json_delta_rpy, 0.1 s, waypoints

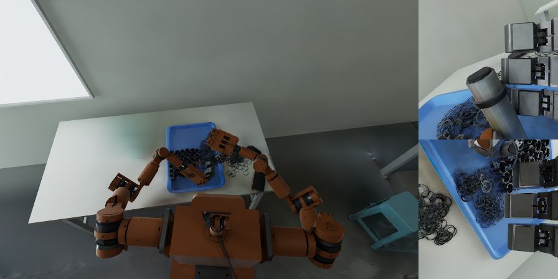R 535 16 223, 11 -11 -99, -97 -25 -8, 34, tips -132 -54 130, -138 -98 127, -109 -120 126, -87 -145 113. L 540 106 66, 98 -18 -11, -15 -97 20, 25, tips -135 63 126, -130 103 123, -96 118 121, -72 141 109. Camera -166 12 1399, 56 4 -83, 6 -100 0

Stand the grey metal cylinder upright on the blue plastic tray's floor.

{"right": {"position": {"x": 1.7, "y": 16.9, "z": -3.9}, "rotation": {"roll": 0.2, "pitch": -0.1, "yaw": 0.1}, "grip": 0.29, "thumb": {"thumb_x": 0.2, "thumb_y": 0.1, "thumb_z": 0.1}, "index": {"index_x": 0.1, "index_y": 0.1, "index_z": 0.1}, "middle": {"middle_x": -0.2, "middle_y": -0.2, "middle_z": 0.1}, "ring": {"ring_x": -0.1, "ring_y": -0.1, "ring_z": 0.0}}, "left": {"position": {"x": -0.5, "y": 0.5, "z": -0.8}, "rotation": {"roll": -0.1, "pitch": 0.3, "yaw": 0.3}, "thumb": {"thumb_x": 0.4, "thumb_y": -1.0, "thumb_z": 1.0}, "index": {"index_x": -1.1, "index_y": 1.0, "index_z": 0.2}, "middle": {"middle_x": -0.3, "middle_y": 0.3, "middle_z": 0.1}, "ring": {"ring_x": -0.1, "ring_y": 0.1, "ring_z": 0.1}}}
